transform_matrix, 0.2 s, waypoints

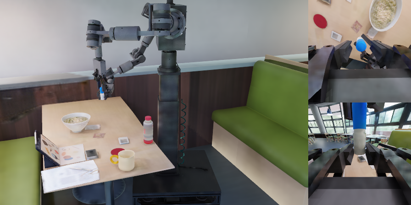R 502 -1 273, 9 99 -10, 100 -9 0, 26. L 504 11 344, 0 -10 -100, 64 -77 7, 45. Base. Camera 223 1920 934, -4 -94 -34, -100 4 0
right matrix: 0.004 0.996 0.085 0.502 0.098 -0.085 0.992 -0.001 0.995 0.005 -0.098 0.273; gripper: 0.026
left matrix: 0.768 0.640 -0.004 0.504 0.637 -0.765 -0.095 0.011 -0.064 0.070 -0.995 0.344; gripper: 0.045
base: 0.000 0.000 0.000

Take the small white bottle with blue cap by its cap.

right gripper: 0.022
left matrix: 0.769 0.640 -0.004 0.504 0.637 -0.765 -0.095 0.010 -0.064 0.071 -0.995 0.343; gripper: 0.046
